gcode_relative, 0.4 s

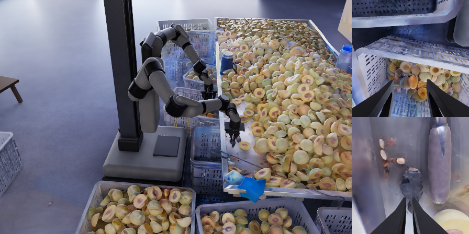R 507 -172 424, -1 0 -100, 100 3 -1, 8. L 375 206 425, 10 0 -100, -100 0 -10, 41. Base. Camera 346 -1501 1461, -9 82 -56, 99 11 0

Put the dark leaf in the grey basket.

T1 G91 G1 X1.4 Y-0.4 Z-7.9 A0.0 B0.1 C-0.2 S8.6
T2 G91 G1 X0.0 Y0.0 Z0.0 A0.0 B0.0 C0.0 S42.9
